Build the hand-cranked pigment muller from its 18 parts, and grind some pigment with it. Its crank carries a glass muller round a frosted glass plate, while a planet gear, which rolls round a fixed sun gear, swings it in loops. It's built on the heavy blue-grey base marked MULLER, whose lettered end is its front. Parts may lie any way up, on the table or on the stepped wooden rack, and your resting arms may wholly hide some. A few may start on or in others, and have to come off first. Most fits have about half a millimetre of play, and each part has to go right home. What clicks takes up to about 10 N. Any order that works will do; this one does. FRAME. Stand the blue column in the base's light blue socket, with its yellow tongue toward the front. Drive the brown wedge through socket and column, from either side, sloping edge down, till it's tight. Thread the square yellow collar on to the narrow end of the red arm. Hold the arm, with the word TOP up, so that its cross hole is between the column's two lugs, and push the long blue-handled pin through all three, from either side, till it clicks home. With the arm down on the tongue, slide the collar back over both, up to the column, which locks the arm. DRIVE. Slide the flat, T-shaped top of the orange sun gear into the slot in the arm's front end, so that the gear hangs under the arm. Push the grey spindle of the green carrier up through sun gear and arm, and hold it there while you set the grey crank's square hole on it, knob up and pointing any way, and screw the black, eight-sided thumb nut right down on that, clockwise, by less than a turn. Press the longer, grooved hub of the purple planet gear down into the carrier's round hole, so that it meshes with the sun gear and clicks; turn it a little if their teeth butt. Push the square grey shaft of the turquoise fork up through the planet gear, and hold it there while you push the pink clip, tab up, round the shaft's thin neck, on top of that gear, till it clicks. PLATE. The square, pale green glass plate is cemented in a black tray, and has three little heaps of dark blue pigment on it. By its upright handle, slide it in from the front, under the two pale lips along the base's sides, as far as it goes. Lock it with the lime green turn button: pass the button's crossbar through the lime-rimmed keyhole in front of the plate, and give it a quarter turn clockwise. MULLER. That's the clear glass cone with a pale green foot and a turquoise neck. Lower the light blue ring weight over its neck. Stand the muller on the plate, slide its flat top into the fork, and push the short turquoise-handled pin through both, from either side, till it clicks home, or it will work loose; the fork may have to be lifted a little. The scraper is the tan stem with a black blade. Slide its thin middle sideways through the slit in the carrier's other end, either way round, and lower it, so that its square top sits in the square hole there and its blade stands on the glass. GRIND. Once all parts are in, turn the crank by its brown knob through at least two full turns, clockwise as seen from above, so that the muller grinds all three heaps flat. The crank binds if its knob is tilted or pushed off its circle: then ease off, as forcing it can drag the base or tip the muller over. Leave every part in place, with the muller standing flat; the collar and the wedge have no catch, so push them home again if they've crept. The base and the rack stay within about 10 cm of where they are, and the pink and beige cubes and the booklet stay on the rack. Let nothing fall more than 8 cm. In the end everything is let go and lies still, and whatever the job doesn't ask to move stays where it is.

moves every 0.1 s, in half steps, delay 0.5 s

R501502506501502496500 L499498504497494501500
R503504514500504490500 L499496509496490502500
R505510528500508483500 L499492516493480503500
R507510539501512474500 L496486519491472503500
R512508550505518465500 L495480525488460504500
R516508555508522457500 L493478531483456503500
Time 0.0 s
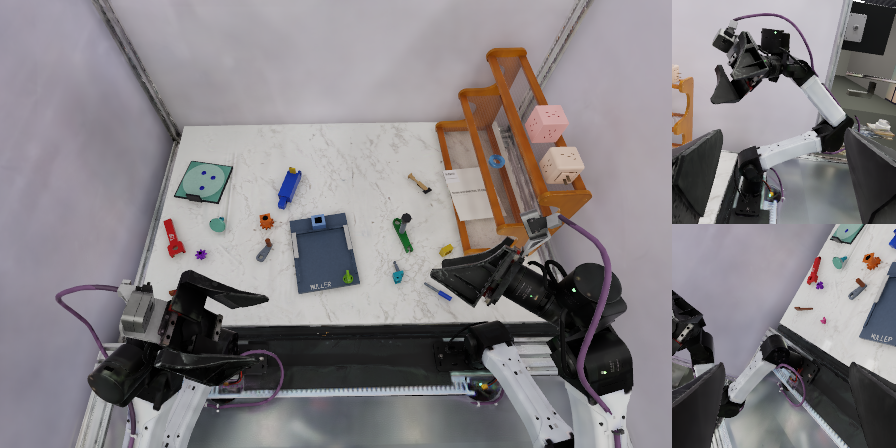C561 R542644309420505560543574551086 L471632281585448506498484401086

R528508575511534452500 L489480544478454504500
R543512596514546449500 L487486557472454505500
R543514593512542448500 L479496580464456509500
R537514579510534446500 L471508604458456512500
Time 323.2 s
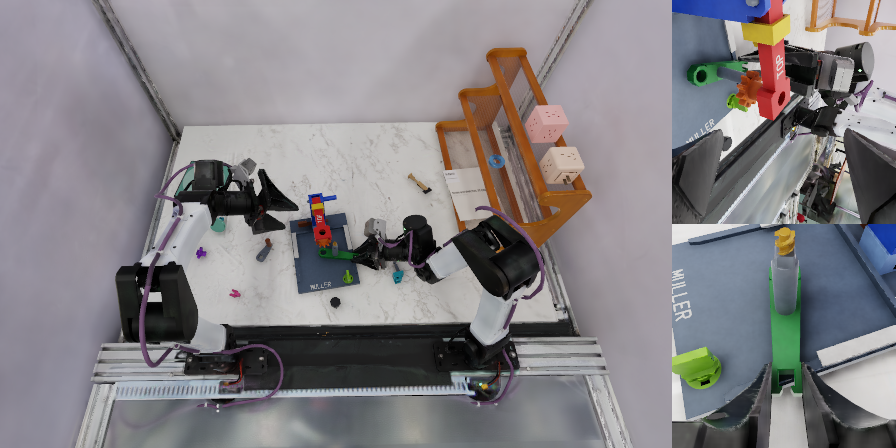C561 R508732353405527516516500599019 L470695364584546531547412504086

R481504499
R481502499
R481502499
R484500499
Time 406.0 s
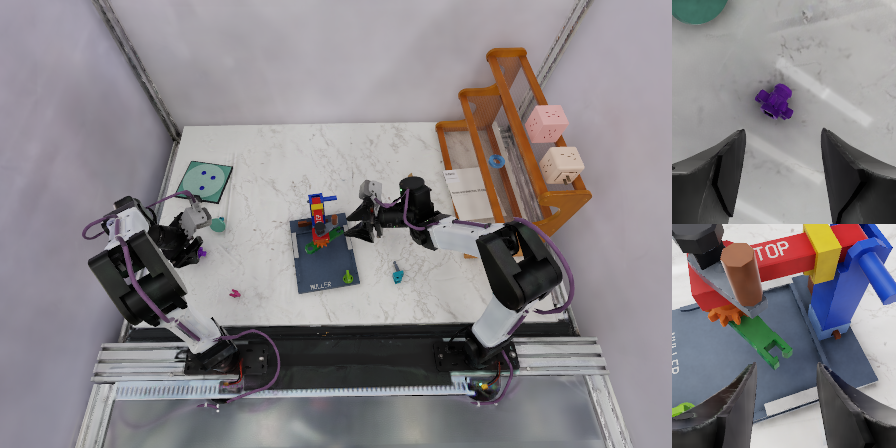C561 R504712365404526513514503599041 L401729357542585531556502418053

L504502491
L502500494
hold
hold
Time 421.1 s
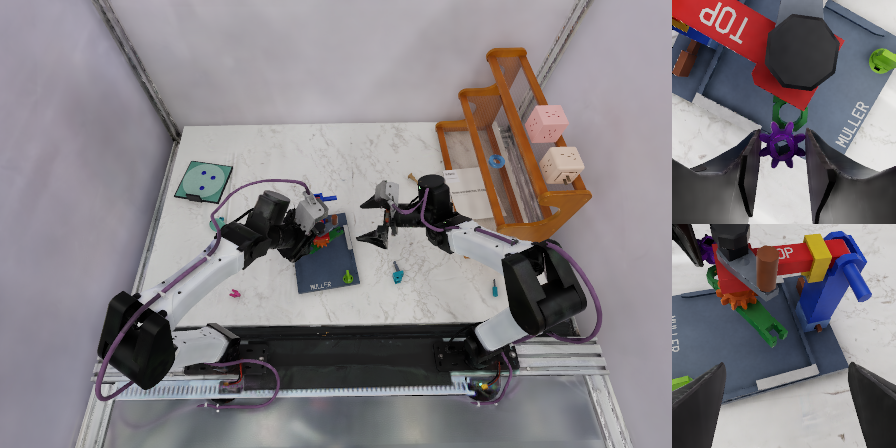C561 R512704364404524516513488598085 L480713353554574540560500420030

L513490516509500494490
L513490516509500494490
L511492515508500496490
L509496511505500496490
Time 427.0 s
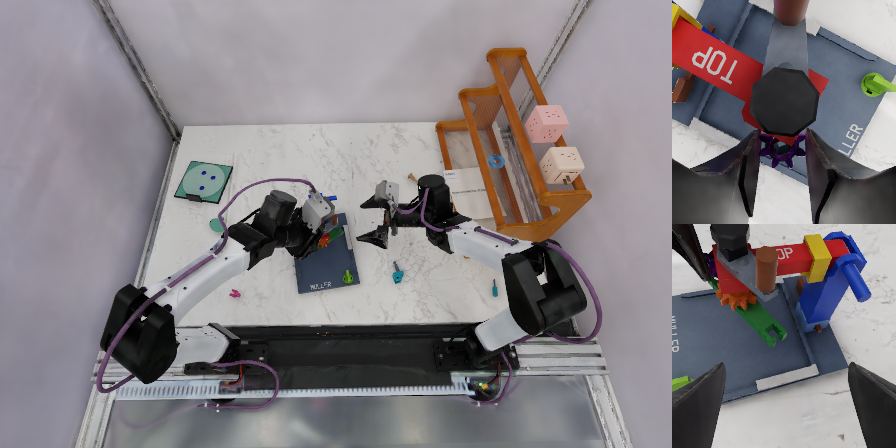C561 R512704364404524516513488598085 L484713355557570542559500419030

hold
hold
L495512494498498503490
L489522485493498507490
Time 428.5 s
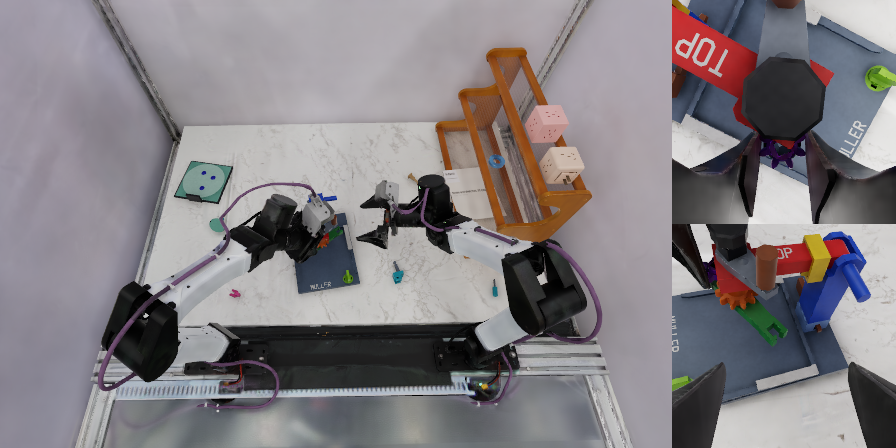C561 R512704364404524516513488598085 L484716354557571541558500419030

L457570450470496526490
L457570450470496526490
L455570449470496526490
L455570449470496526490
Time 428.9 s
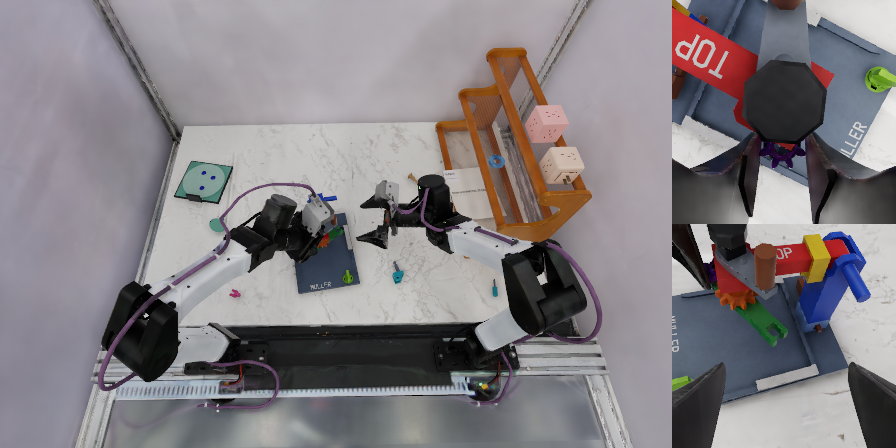C561 R512704364404524516513488598085 L484716354557571541558500419030

L457570450470496526490
L457570450470496526490
L457570450471496524490
L457570450470496526490
L464556458475496522490
L471544465481498516490
L477530474485498511490
L485518483490498508490
L492506490495500504490
L498492499500500500490
L498494499499500502515
L498494499499500502515
L498494499499500502514
L498494499
L498494499
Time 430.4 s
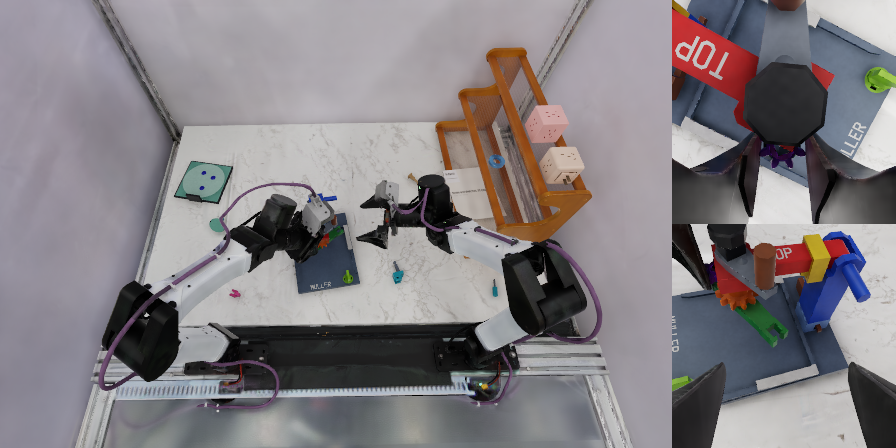C561 R512704364404524516513488598085 L484716354558571541558499419030

L498494499
L500492500
L502490504
L502490504
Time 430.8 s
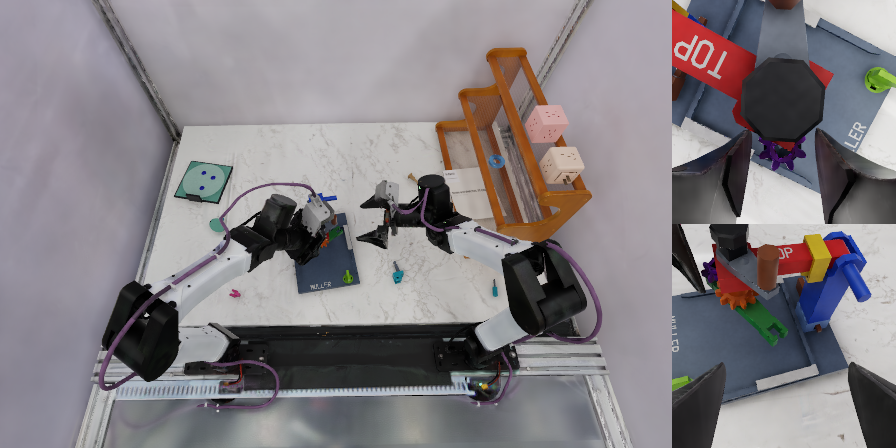C561 R512704364404524516513488598085 L484716354558571540558499418044

L502492504
L501496503
hold
hold
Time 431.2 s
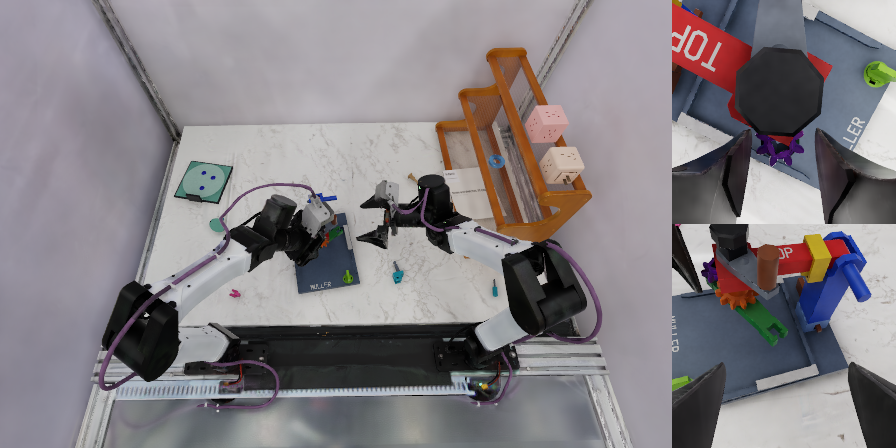C561 R512704364404524516513488598085 L483716353557572539558499418044

L506498495
L509498487
L514498480
L516498477
L510496475
L501496474
L484488474
L472480471496496502500
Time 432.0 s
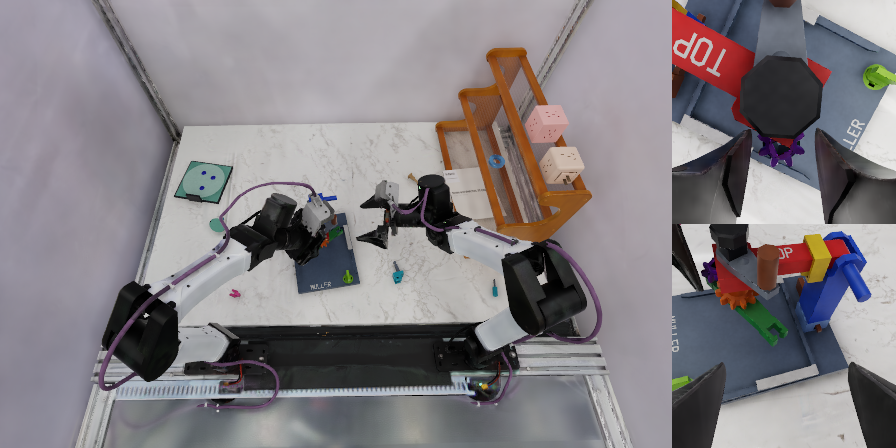C561 R512704364404524516513488598085 L484715353558572540557499418044

L466482469495496504500
L465482473495496504500
L476490481495498504500
L484496491
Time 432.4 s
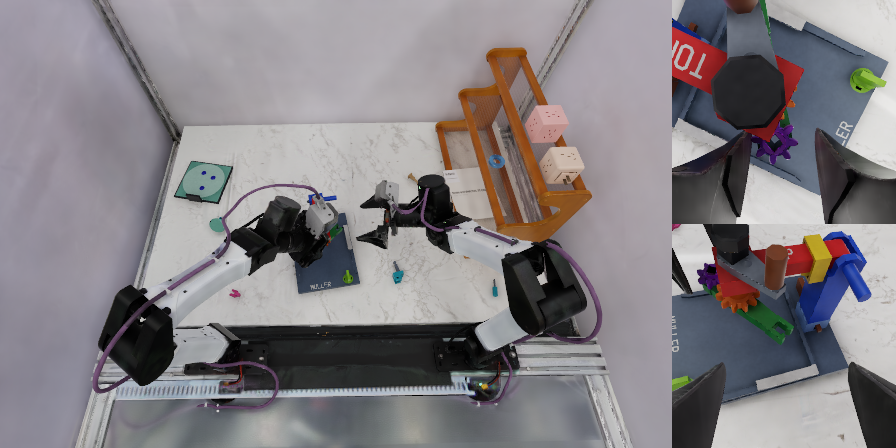C561 R512704364404524516513488598085 L486713351558570541557500418044

L492502494
L496504495
hold
hold
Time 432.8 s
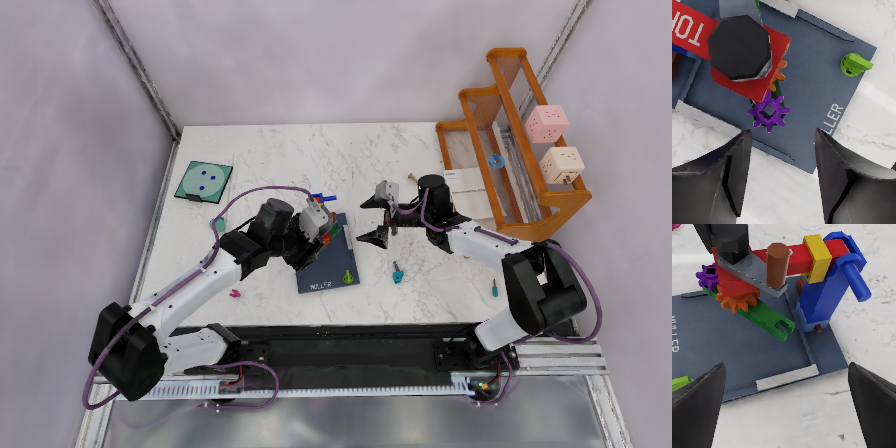C561 R512704364404524516513488598085 L482709347558571541558500418044

hold
R493510493
R484520484
R468540468
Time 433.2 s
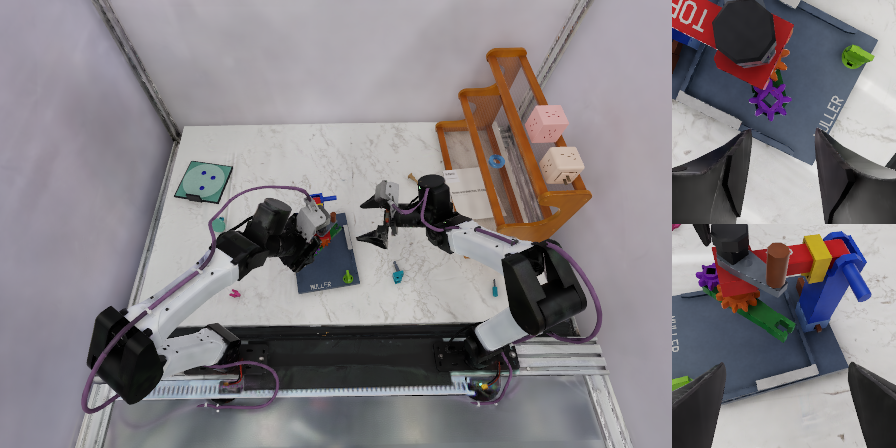C561 R512704364404524516513488598085 L481709347557572540558500418044

R456556455
R448560449
R452554457
R464532475503506502500
R469520488505508503500
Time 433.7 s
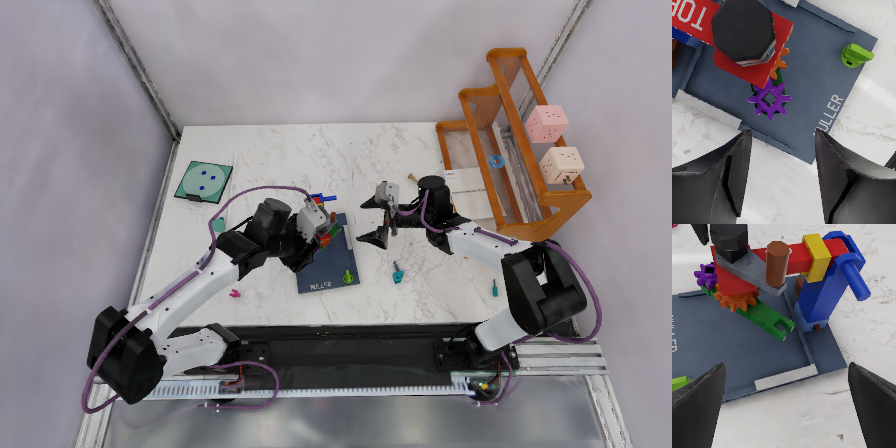C561 R512706362404523516513487598085 L481709347557572540558499418044

R470514494504506505500
R478510497504506505500
R477510501
R478504507
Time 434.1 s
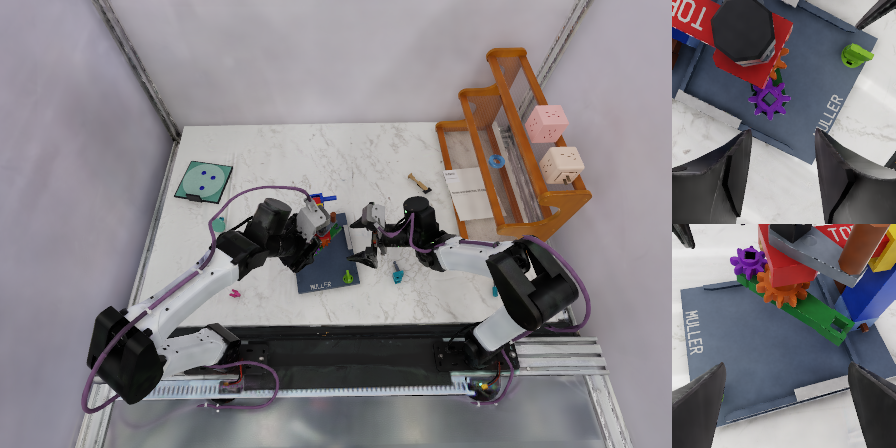C561 R505716353404526513511489599085 L481709347557572540558499418044

R480500508
R479496510
R477488516
R475484519
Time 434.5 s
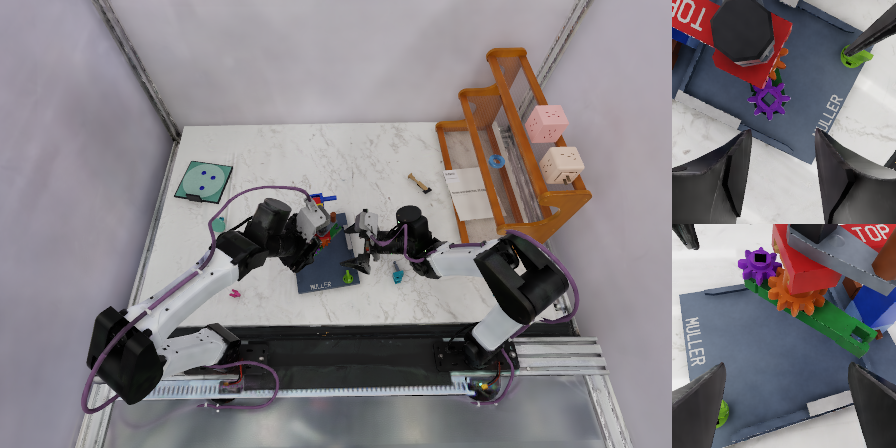C561 R502718353404525516513487598085 L481709346557572540558499418044

R471480521
R471480521
R472482519
R475484515
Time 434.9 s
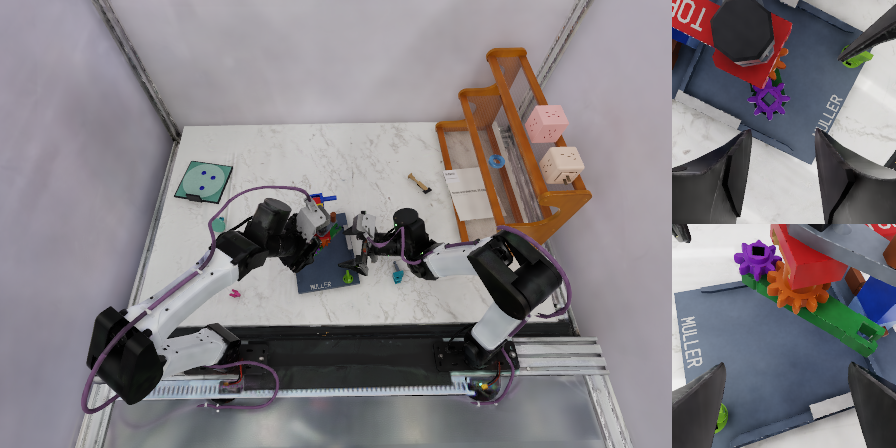C561 R501720353405526516514489598085 L481709346557572540558499418044

R482486509
R484486506
R485486504
R485486504
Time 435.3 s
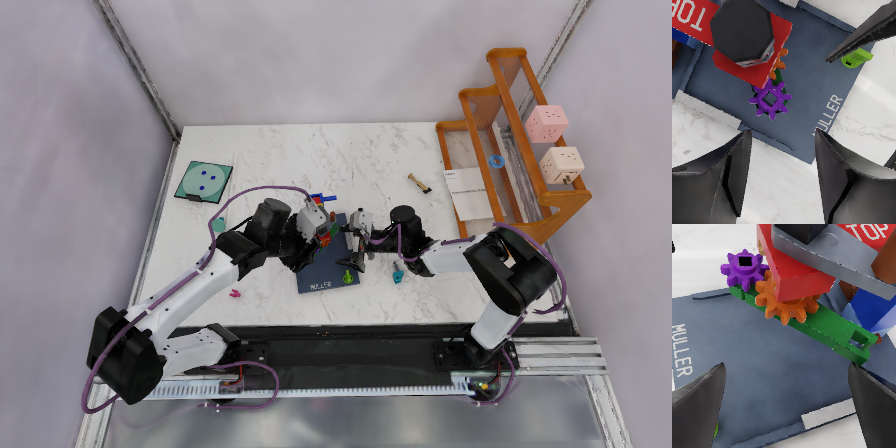C561 R499720356405525517514488598085 L481709346557572540558499418044

R484486506
R487488505
R491492503
R496496502
hold
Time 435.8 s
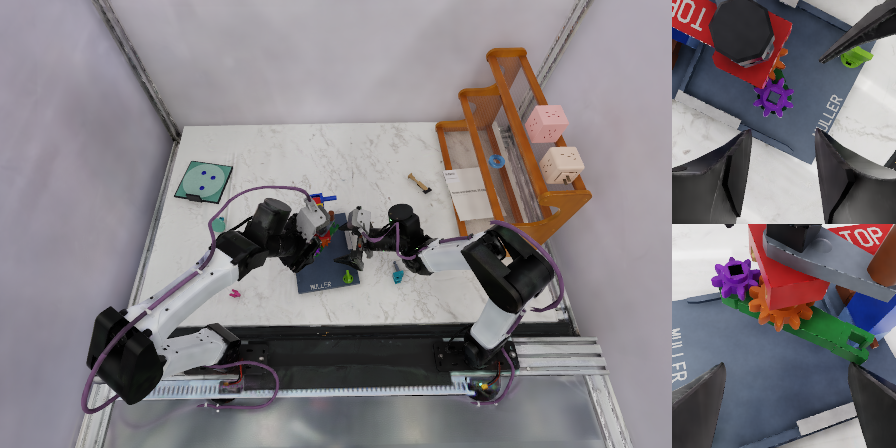C561 R498720356405525517514488598085 L481709346557572540558499418044

hold
hold
R515496496
R533494491
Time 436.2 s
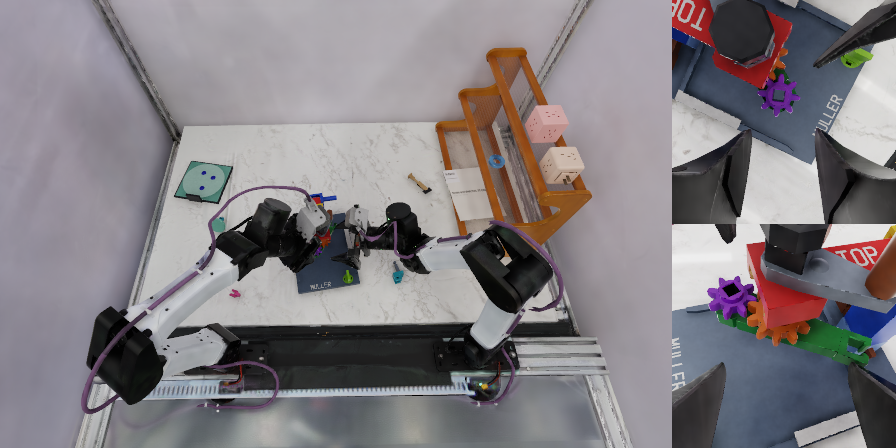C561 R496718357404524517514487598085 L481709346557572540558499418044

R554494486496502495500
R573494475493504493500
R574502474483512483500
R567518471474516475500
R555538473464522468500
R556552478457528460500
R555548484455532459460
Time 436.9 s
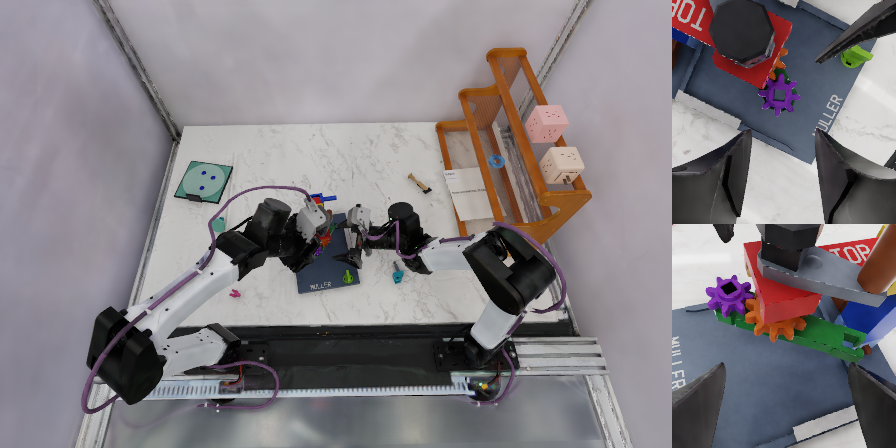C561 R500716357405524519517488598085 L481709346557572540558499418044

R551536489455534459460
R551530487457534460460
R551530482457534460482
R555534480457534460487
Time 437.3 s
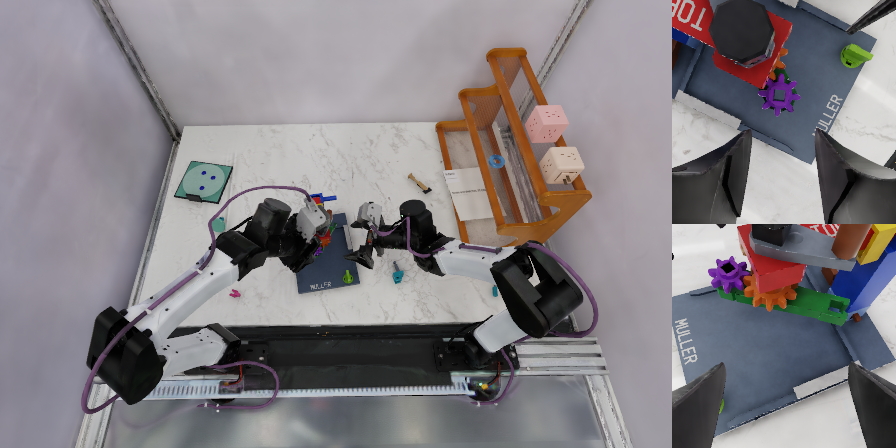C561 R507716355409535525524495597085 L481709346557572540558499418044

R555532477457534460500
R556530478457534460500
R556532476455536459500
R557540474454536458500
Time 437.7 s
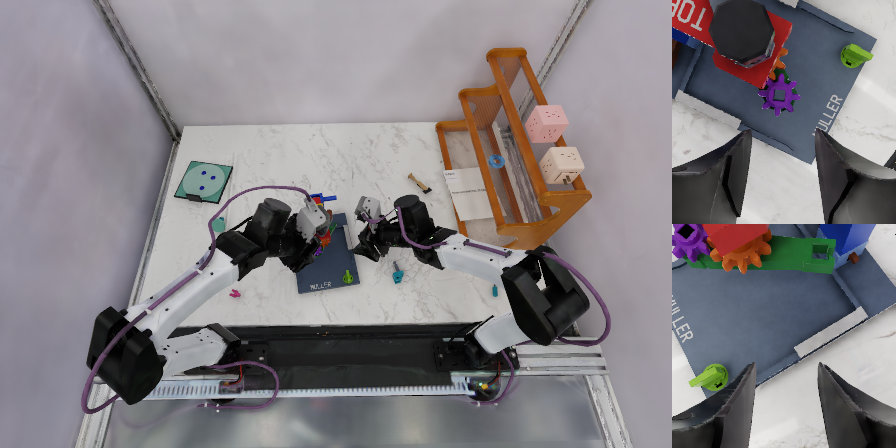C561 R512719356421554530539507592033 L481709346557572540558499418044

R559544471452536457500
R561540469452534457500
R561536469452534457500
R562532467454534458500
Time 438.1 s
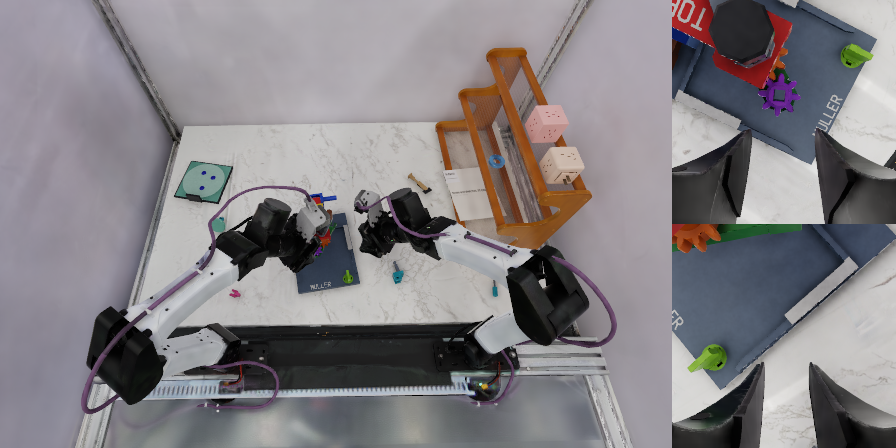C561 R516720357435569532555513583030 L481709346557572540558499418044

R563530466454534458500
R565528462454536458500
R567526464454536458500
R568522465454536458500
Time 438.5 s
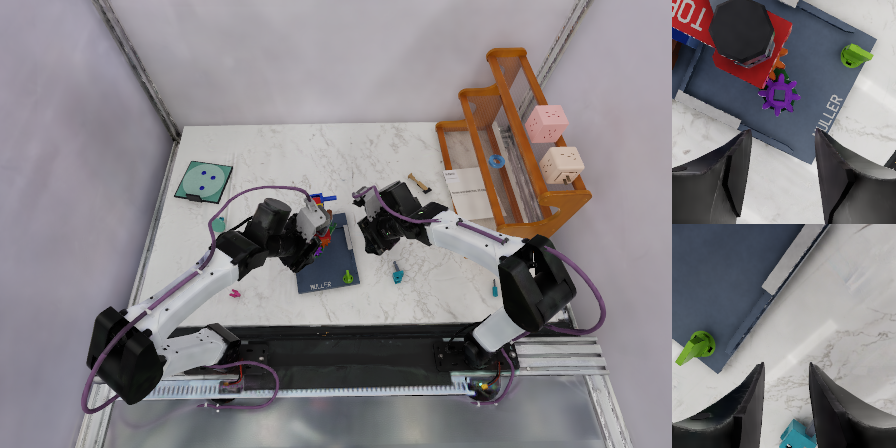C561 R521724357453584527570517569030 L481709346557572540558499418044

R568520465452536457500
R562514467463528465500
R561512465465526466500
R558508462466522469500
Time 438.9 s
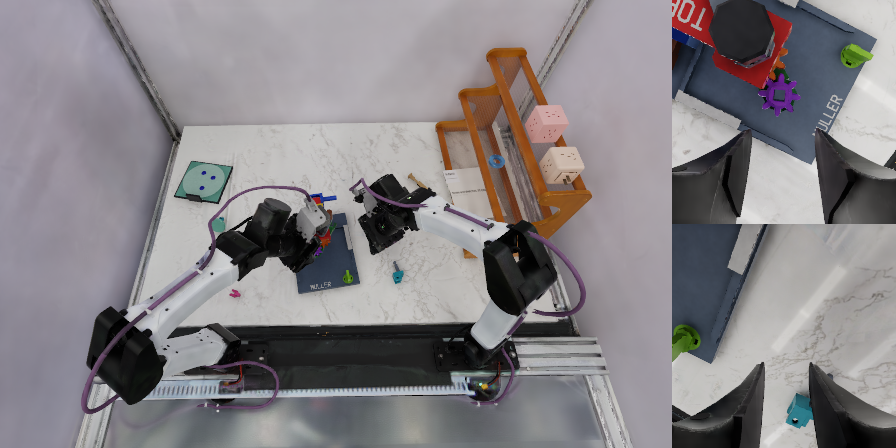C561 R525727356470594517582517555030 L481709346557572540558499418044

R554506467467522470500
R554506472467522470500
R557504467467524470500
R552500468469520474500
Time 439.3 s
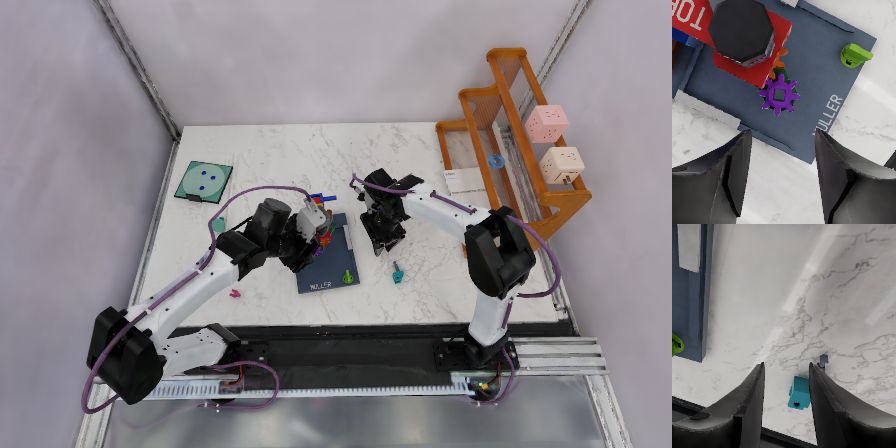C561 R529729355484599505590512541030 L481709346557572540558499418044

R549498468473516476500
R547498467474514477500
R541496470479510481500
R538494470481508485500
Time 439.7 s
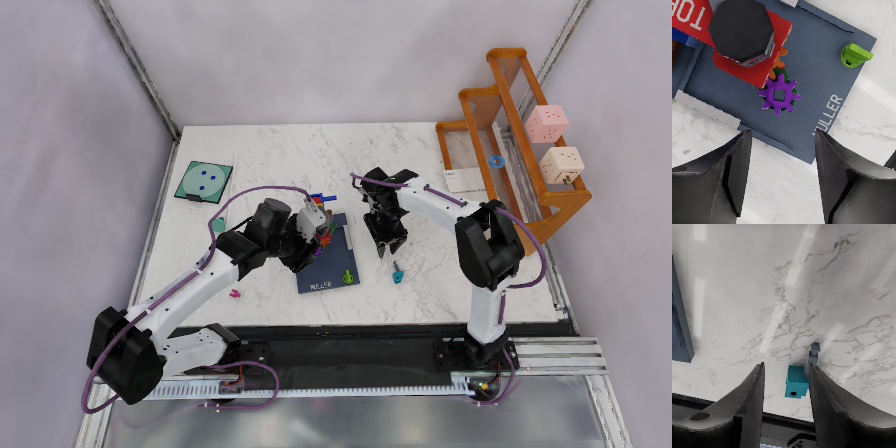C561 R532731355494600496595507532030 L481709346557572540558499418044

R537494472485506487500
R533492474486504488500
R532492476486502488500
R532492476486502488500
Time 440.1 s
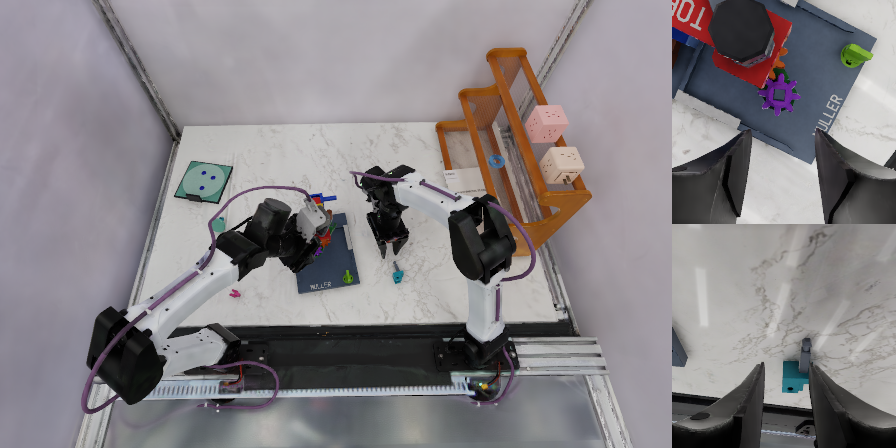C561 R534732355499600491597503525030 L481709346557572540558499418044

R529494476488502489500
R523496482490502493500
R515498486493500495500
R507498490
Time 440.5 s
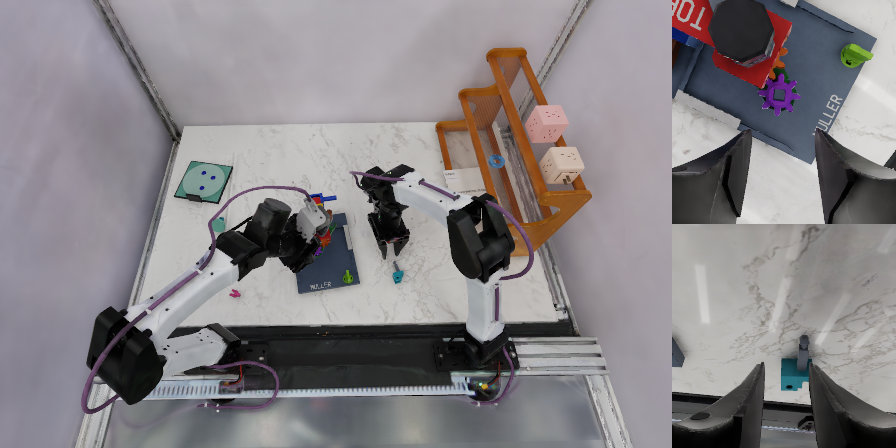C561 R534732354500599489597502524030 L481709346557572540558499418044

R502500494
hold
hold
hold
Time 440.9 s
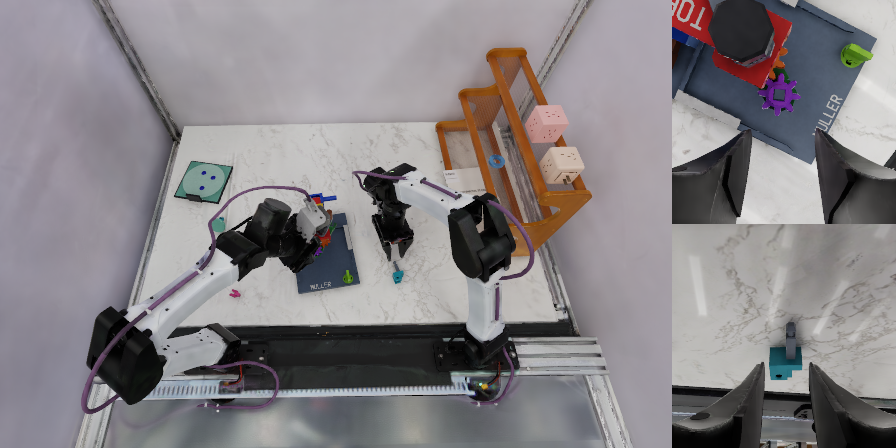C561 R538731352504599485597500523030 L481709346557572540558499418044

R499512497
R501522496
R502532494
R502536494
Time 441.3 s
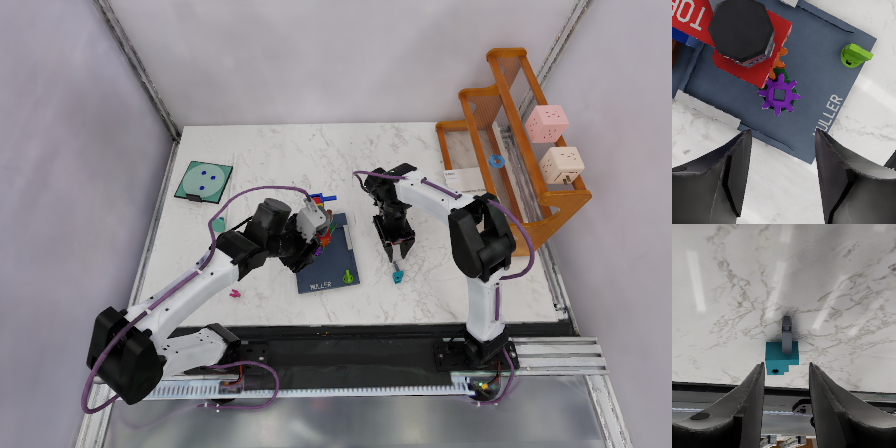C561 R538731351504599484597499523030 L481709346557572540558499418044

R499534497
R497532501
R496528502
R499528502
R498528499
R499530497
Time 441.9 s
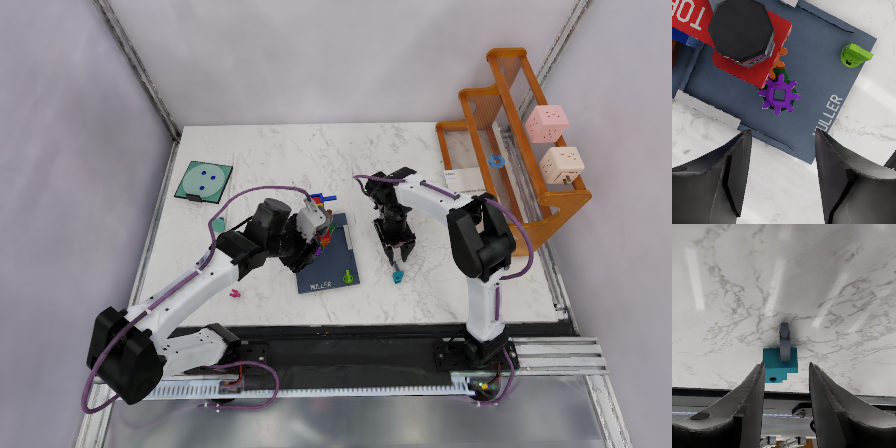C561 R539734350505598483597499523030 L481709346557572540558499418044

R498524499
R500520500
R499514502
R500512500
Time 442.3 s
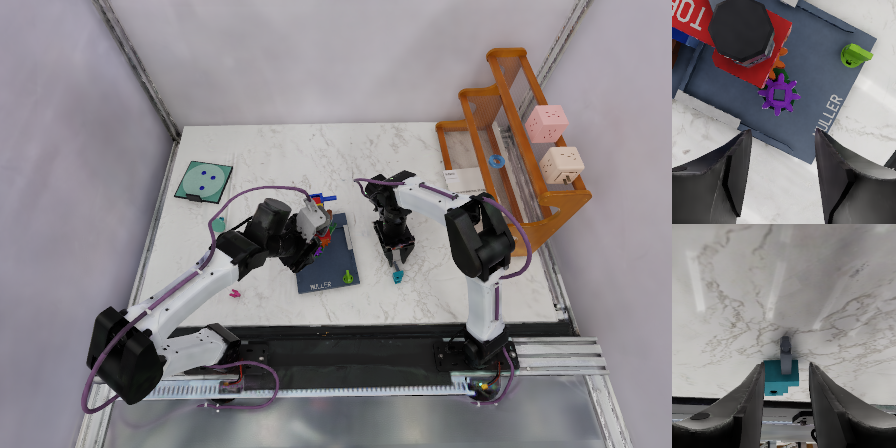C561 R539737350504599484597499523030 L481709346557572540558499418044

R498510499
R499510497
R499510497
R501508498
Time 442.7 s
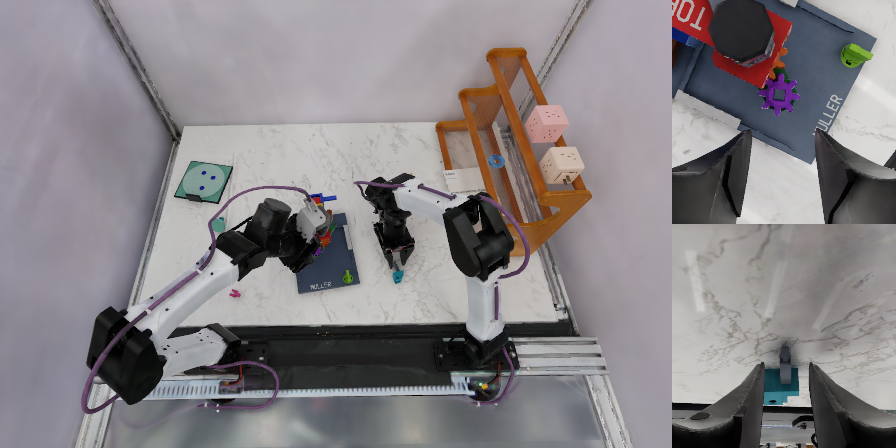C561 R539738350504599484597499523030 L481709346557572540558499418044

R500504500
hold
hold
hold
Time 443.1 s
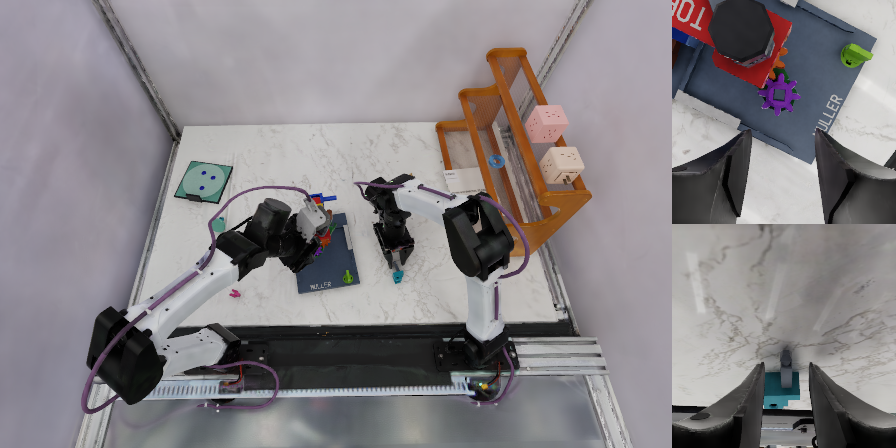C561 R539739350504599484597499523030 L481709346557572540558499418044

R500498500500498500470
R500498500500498500470
R500498500500498500482
R502498501500498500494
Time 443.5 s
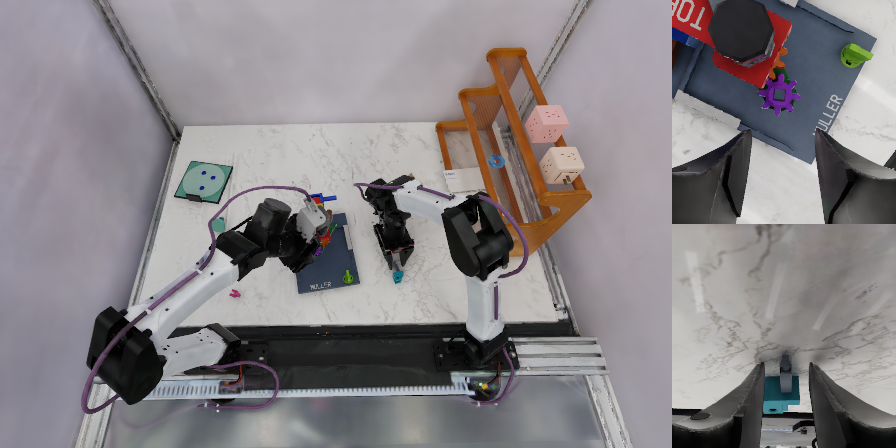C561 R539740350504599484597499523030 L481709346557572540558499418044

R502498501500498500494
R500498500500498500494
hold
hold
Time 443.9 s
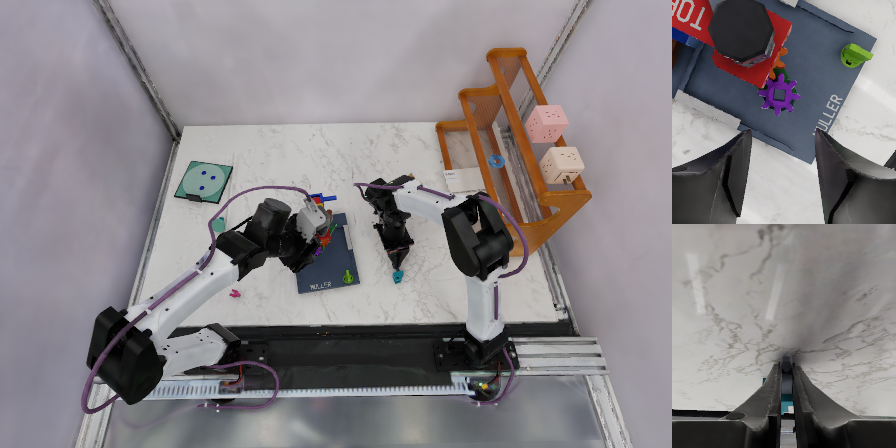C561 R539740350504599484597500523007 L481709346557572540558499418044

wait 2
R500484500 L499496497496502495494
R500470500 L500492493494504491494
R492454502504502501494 L502488487487506484495
R479438505509502504494 L505482479483510479500
R456426511523504509494 L507476469476514471500
R434416510535504512494 L509472460472518466500
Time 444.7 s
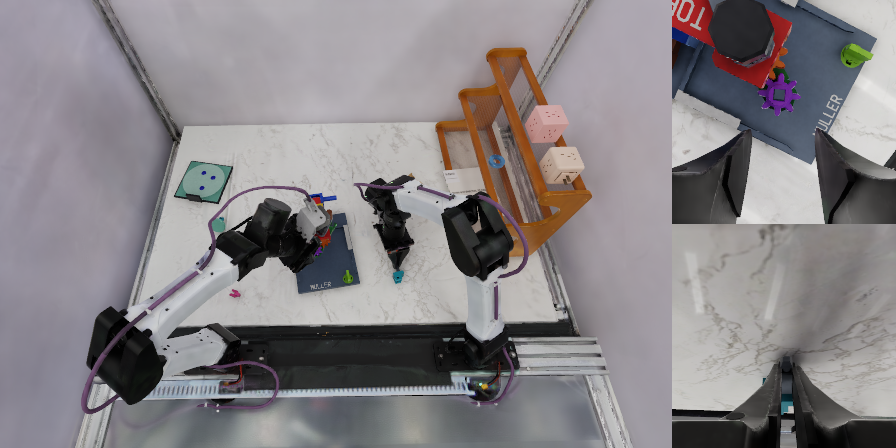C561 R539740350504599484597500523007 L481709346557572540558499418043

R420408510545506516494 L512468455470520462500
R412408512548510519494 L516464453470522462500
R426424519542512517494 L516468455476522468500
R426426519543514518494 L516466455474522467500
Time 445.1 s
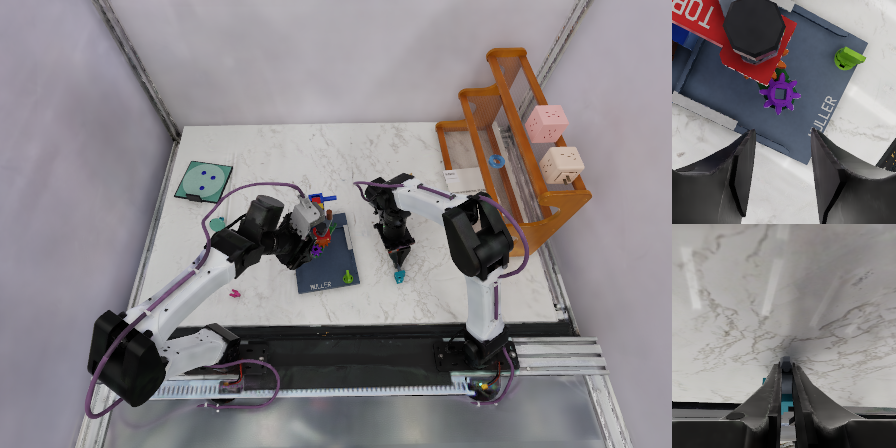C561 R539737350506599484597498525007 L480708346563569535557490418038

R421424518547516520494 L515462457473522465500
R431432515542514520493 L513466463477518470500
R424422511547514523493 L513466463474520467500
R423418510551516525493 L514464459472522466500
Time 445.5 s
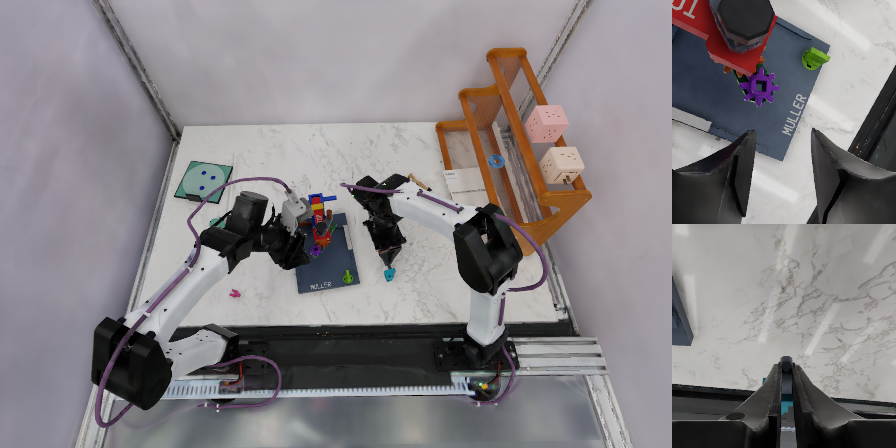C561 R529726347502600501596498527007 L480705343575561524550471418038

R435428513544514524493 L511470466476518471500
R429422507548514526493 L510468468478516472500
R431420505551516525493 L512464469481516472500
R441432508543516522493 L509470472482514477500
